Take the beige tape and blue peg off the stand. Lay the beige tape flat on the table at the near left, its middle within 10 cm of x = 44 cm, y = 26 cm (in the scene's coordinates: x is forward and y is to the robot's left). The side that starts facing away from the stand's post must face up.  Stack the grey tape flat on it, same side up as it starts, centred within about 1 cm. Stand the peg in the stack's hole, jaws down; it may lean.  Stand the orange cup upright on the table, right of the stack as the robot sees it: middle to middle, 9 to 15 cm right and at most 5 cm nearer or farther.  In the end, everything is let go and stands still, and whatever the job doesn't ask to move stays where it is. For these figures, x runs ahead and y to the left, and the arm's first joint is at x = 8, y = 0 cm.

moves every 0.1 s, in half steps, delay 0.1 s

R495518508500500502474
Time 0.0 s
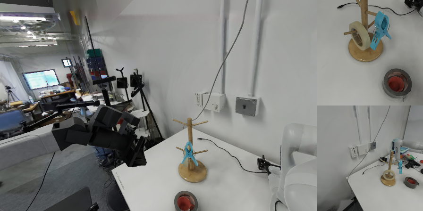C518 R478586349562561550563499423073

R491538517500502502474
R494564529502508502488
R494594533502516506508
R493582519501516508500
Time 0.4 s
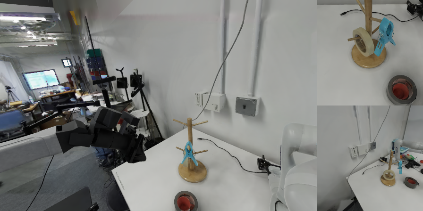C518 R479589355565555552563500422048

R502584520502522506500
R512588531506528500500
R510592527504526504500
R510604523502530506500
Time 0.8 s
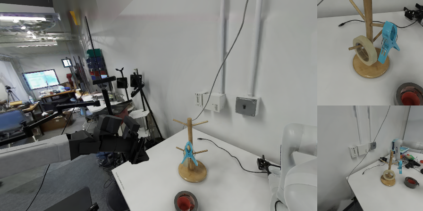C518 R481594361571548551557503418046

R520600527508536499500
R514588521504530500500
R513598517504532502500
R520594523508536497500
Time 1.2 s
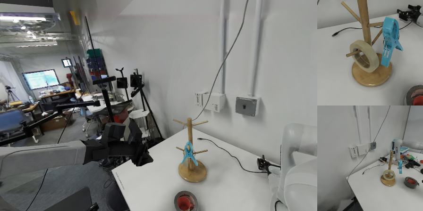C518 R486603368581539544544509411046

R513586517504530500500
R511594515504532502500
R522588522510536495500
R513578517508530497500
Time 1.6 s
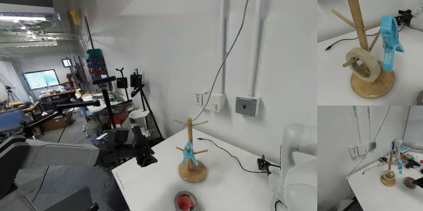C518 R491609376589528536532517407046

R511588515506530498500
R522578522513534491500
R513574515508528495500
R515578519508530497500
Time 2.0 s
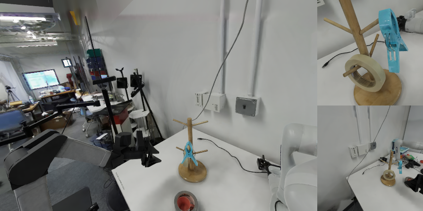C518 R494620381594522526521523405046

R527560532517534489500
R520546529513528491500
R516564525512530493500
R522560526517534489500
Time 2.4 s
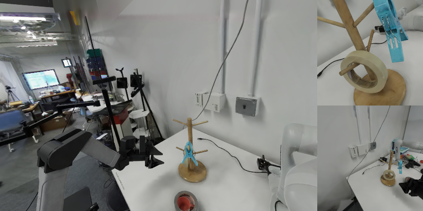C518 R497624386598514516511530405046

R518554523513528491500
R513560511508526495500
R517550509510526493500
R519546515511526491500
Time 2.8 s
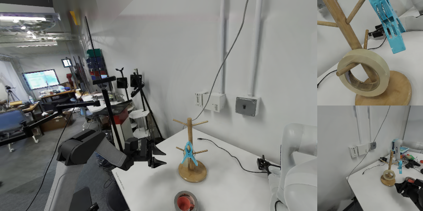C518 R501629391600507504501539408046

R511548507506520496500
R508546499502516498500
R510540495502514500500
R512536495500514500500
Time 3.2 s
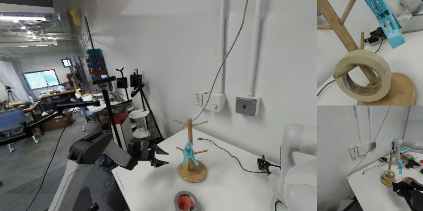C518 R504632393600502494494545411046

R513538493500512500500
R513542491498512500500
R511546491496510502500
R511544491496510502500
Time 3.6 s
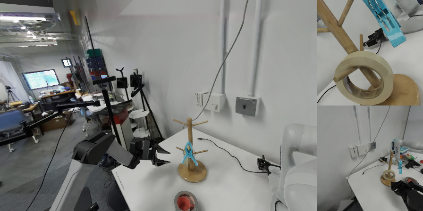C518 R506633394599500489491548413046

R507538489496508502500
R505536486494506502500
R503538484492504505500
R501538486492504505500
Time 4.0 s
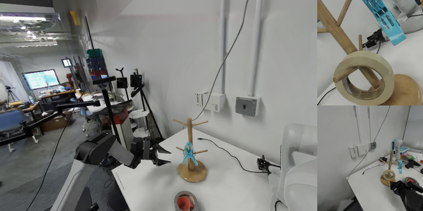C518 R507633395599500488489549414046

R501538486492504505500
R503538486492504505500
R503534486494504502500
R501520490
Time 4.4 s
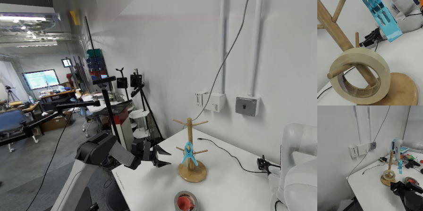C518 R507636394599501487488548413046

R500506496
hold
hold
hold
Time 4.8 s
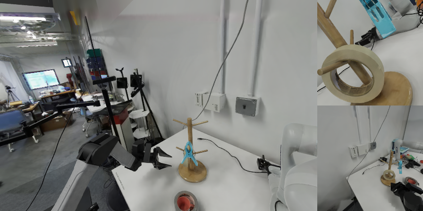C518 R507638392599501485487547412046

hold
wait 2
R512500497500502500500
R523502492500506500500
R539502485500510500500
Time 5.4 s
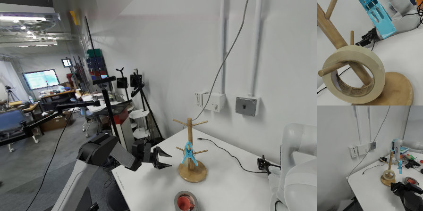C518 R508637393599500485487547413046

R550506476500514502500
R554510470498518502500
R554510472500518502500
R537510481502512500500
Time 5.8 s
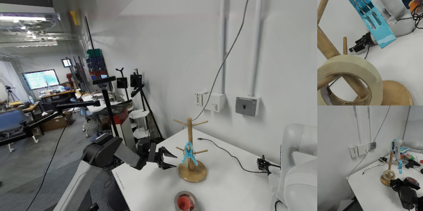C518 R515638389597501478480546414046

R531508486502508500500
R527508488502506500500
R525506490500506502500
R525506488
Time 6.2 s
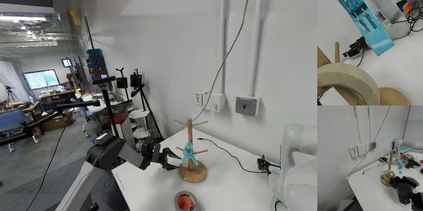C518 R520639386596501473476547415046

R523506490
R521508492
R516510497
R516508499
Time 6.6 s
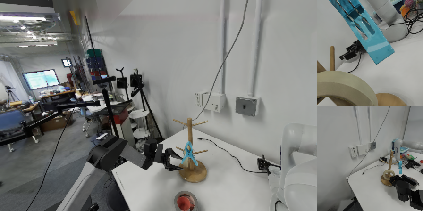C518 R523639384596501470473547416046

R518508501
R520506500
R516508501
R510508501
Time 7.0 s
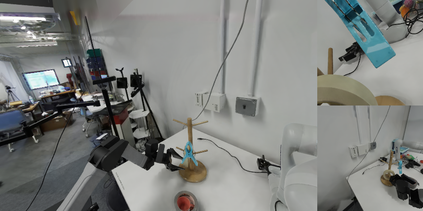C518 R525639384595501470473548416046

R504508504
R504508504
R504508504
R504508504
R504508502
R502506500
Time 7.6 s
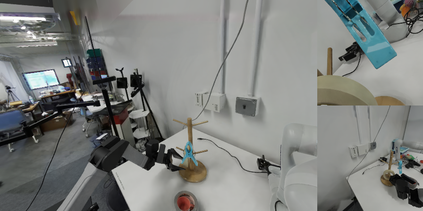C518 R526639384596501471474547416046

hold
hold
hold
hold
R500498500500500500460
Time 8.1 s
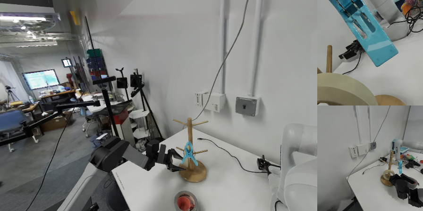C518 R526640384596502472474547415046

R500498500500500500460
R500498500500500500468
R500500500500502500483
R500500500500502500483
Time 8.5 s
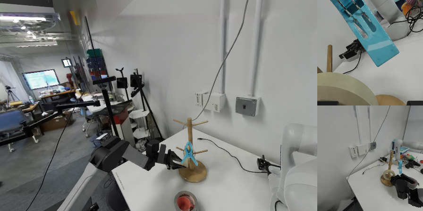C518 R526640384596502472474546415018

R500498500500502498483
R500494500
R500490498
R500480500502502496490
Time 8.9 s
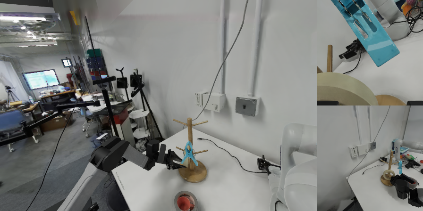C518 R526640384596502472474546415018

R500470500502502494490
R492456505501500492490
R485448507501498492490
R463444513502494494490
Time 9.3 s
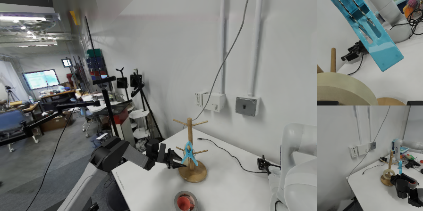C518 R527638385596500472475547415018

R443438516502490496490
R424422530506486494490
R413408541510482493490
R432418533510486493490
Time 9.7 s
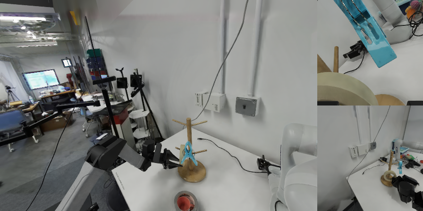C518 R518636387598500478480543412018

R438416527512486495490
R435418521514486497490
R431420517514484505490
R431422521519482511490
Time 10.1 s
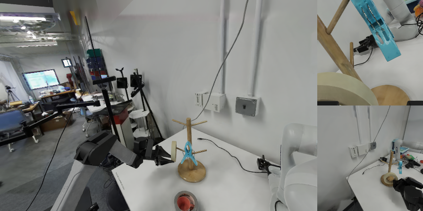C518 R508631389599503484484539409018

R434434523524480520490
R437448521526482528490
R437464517529484534490
R438472523533484536490
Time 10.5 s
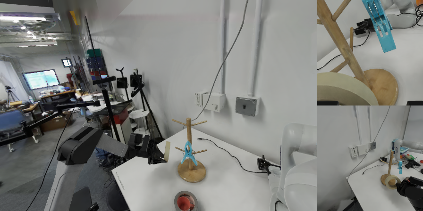C518 R499632388597520490485529406018

R436472529533484538490
R434468533531484540490
R433464537531484540490
R433460541531484540490
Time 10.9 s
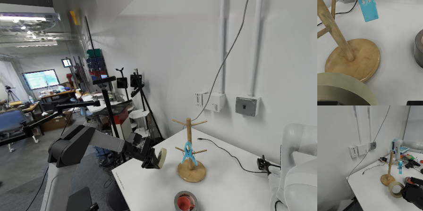C518 R489639385589546494482523404018

R433462539527484542490
R431466537523482542490
R428470534521482544490
R428472530519484545490
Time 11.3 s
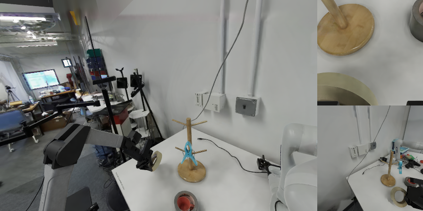C518 R477643385574568500483518403018

R428472530519484545490
R430472529519484545490
R430476525518484547490
R429480521514484547490
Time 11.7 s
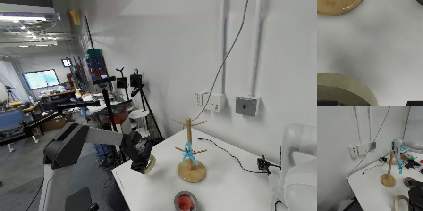C518 R464647385553585504486513402018

R429484519512482547490
R427492518510480549490
R425508512506480550490
R424520506502482550490
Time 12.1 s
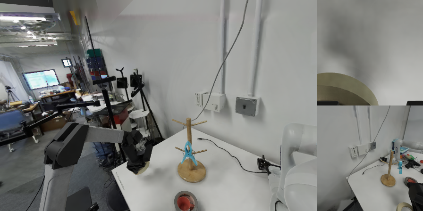C518 R452648385527596508491510401018

R436530503501484542490
R454528508502488532490
R471520508504492522490
R483514511503496514490
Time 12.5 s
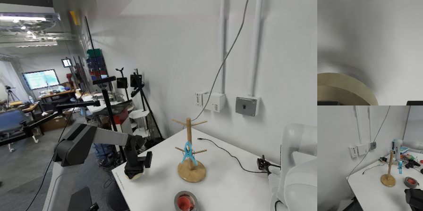C518 R443654384509599505495506400018

R491512511505498508490
R497512510504498506490
R497510508
R499508508502500504490
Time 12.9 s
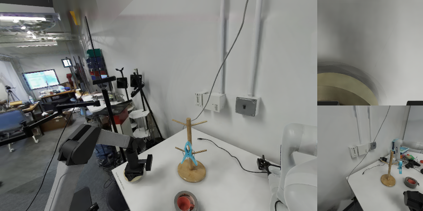C518 R441658384504600504496504400018

R499508510
R501508512
R501508512
R503502514
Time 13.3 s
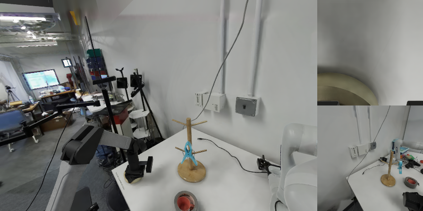C518 R441661384503600503496503400018

R501500510
R501500508
R499500508
R499500508
R501500508
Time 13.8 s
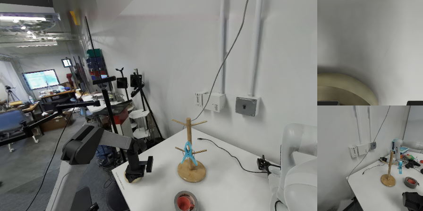C518 R442661385504600504496504400018

R498500506
R498500506
hold
hold
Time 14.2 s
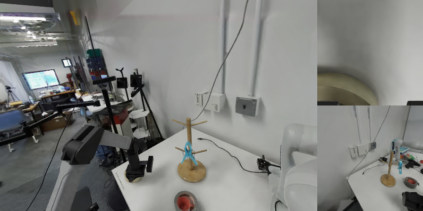C518 R442661385503600505496505400018

hold
R498500500500500500514
R498500500500500500513
R498500500500500500512
hold
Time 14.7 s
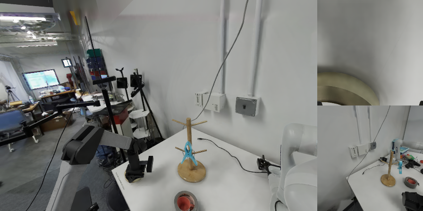C518 R441661386503600506496506400031

hold
hold
hold
R502490498500500498521
R504480500502500496521
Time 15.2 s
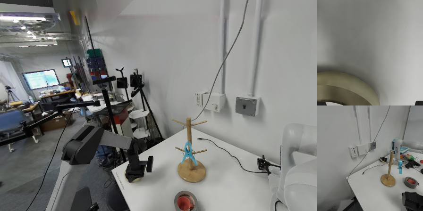C518 R441661386503600506496506400035

R510464493504500496509
R515446489506502494500
R534436469505504490500
R553428454507504485500
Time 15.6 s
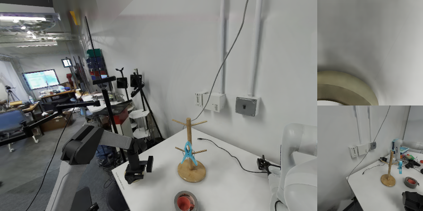C518 R442659385503600506495506400050

R547442454503502488500
R548458442499500488460
R547470434497498488460
R556470425495496486465
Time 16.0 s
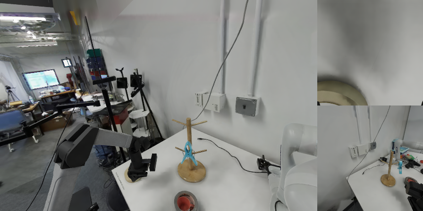C518 R451653378507599508492508401013

R548470440497496486487
R548468442497494484500
R549468438497494484500
R561468431497494482500
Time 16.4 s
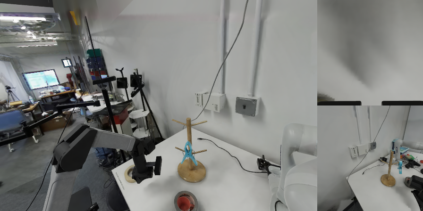C518 R459651369512599505493506400000

R552470444499496484500
R552470444499494484500
R554470444499494484500
R563468435497494482500
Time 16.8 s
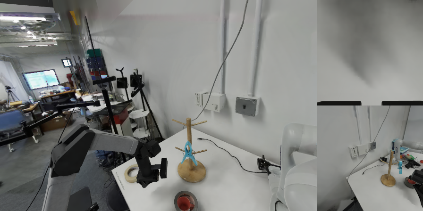C518 R467650362517599504493506400000

R550468446497496484500
R552468450497494484500
R561466453497492482500
R576464450498494480500
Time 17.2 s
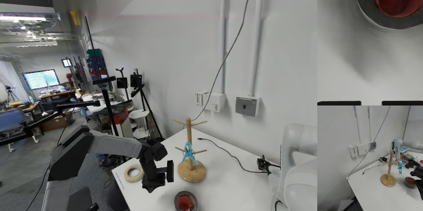C518 R475649354521598503493504400000

R565464463499494482500
R574464470499494482500
R576468474499494484500
R580472472497494484500
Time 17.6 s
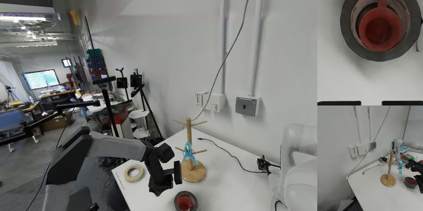C518 R486645348528596503495505400000

R566486469493496488500
R550500474493494492500
R543504481494494494500
R539504483496496494500
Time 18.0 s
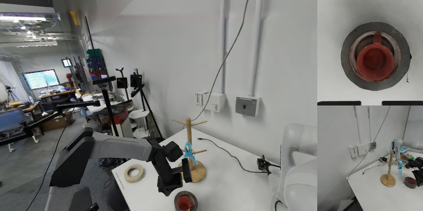C518 R497644345533594502496504400000

R537502485496496494500
R533500485496498496500
R529498488
R525498488498498496500
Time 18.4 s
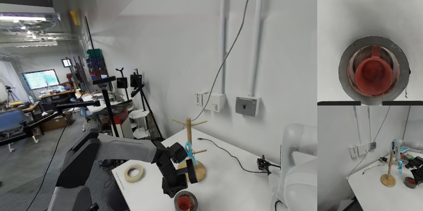C518 R501645344534594502497503400000

R523500486
R523500486
R519500488
R513498491
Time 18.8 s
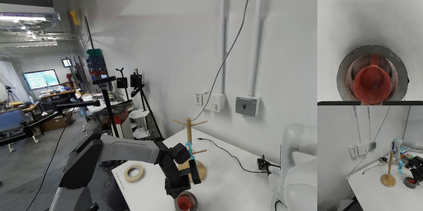C518 R504645343535594502497503400000

R510496493
R510496495
R508496495
R508498493
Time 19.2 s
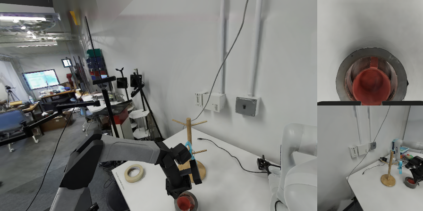C518 R505645343535594502498503400000

R506498494
R506498496
R502500498
hold
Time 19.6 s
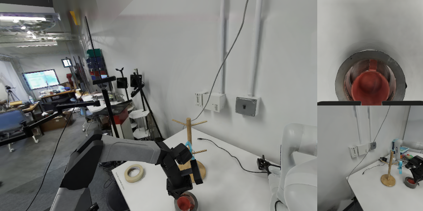C518 R506645343535594502498503400000

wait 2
R506508496498500498500
R511516491500502498500
R523524490502502494500
R531530490502502494500
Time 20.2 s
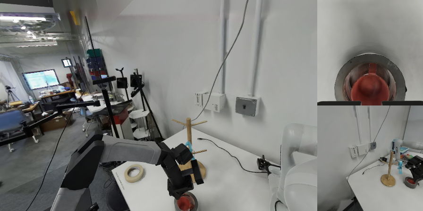C518 R508646342537593502498503400000

R525536492502500496500
R520540496500498498500
R510526501
R502522502
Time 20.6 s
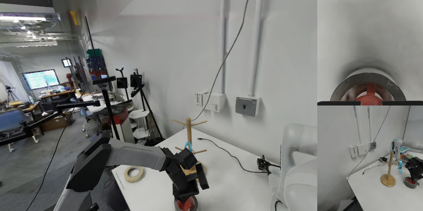C518 R513651341540591502497504400000

R502520504
R500520504
R494524502
R494524500
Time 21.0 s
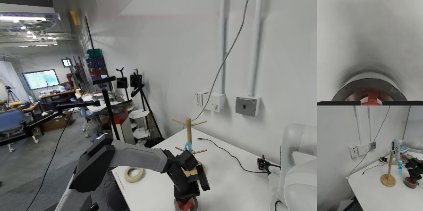C518 R514653342541591503498504400000

R492524501498500504500
R490528501
R492528501
R494524502
